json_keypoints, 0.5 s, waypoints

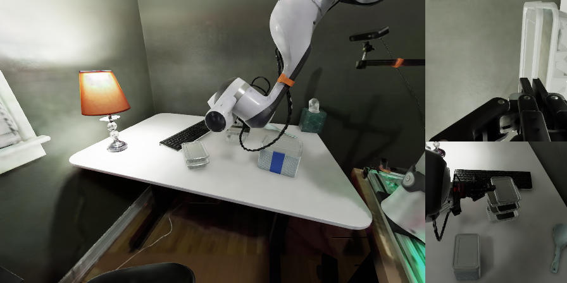R 602 -236 208, 17 -98 -11, -2 10 -99, 7. Camera 323 506 414, 43 -78 -45, -87 -48 0
{"arm": {"points": [580.8, -118.9, 220.6, 601.9, -237.8, 221.2, 601.2, -235.0, 194.3]}}

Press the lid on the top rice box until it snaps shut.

{"arm": {"points": [581.2, -123.3, 275.4, 601.5, -239.3, 248.9, 599.9, -231.0, 224.3]}}
